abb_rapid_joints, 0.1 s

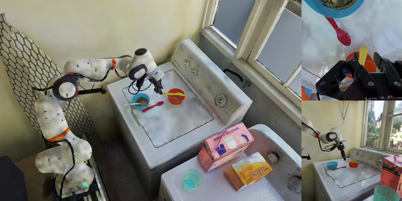R joints -98 -40 110 -104 27 132 37, 654 217 96, 30 -18 -94, 52 85 0, 41. Camera 187 -542 1178, 27 53 -80, 89 -46 0
MoveAbsJ [-98.4,-39.6,110.5,-103.6,26.6,131.7,36.6], vmax, fine, tool0;
g_MoveTo 41.1;

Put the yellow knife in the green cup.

MoveAbsJ [-100.4,-41.5,113.3,-105.3,28.4,136.8,34.4], vmax, fine, tool0;
g_MoveTo 41.2;
